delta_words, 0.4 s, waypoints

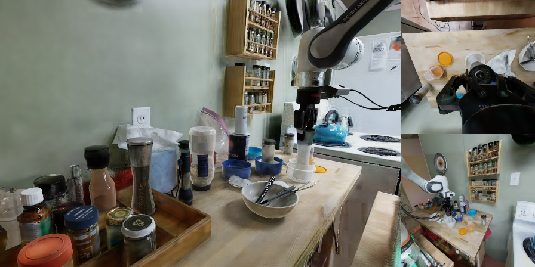R 363 158 759, 0 100 0, -72 0 -69, 60. Camera 317, 0 19 98, 100 -1 0

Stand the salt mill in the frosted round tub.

R up 2 near 1 tipaway 0 close 40
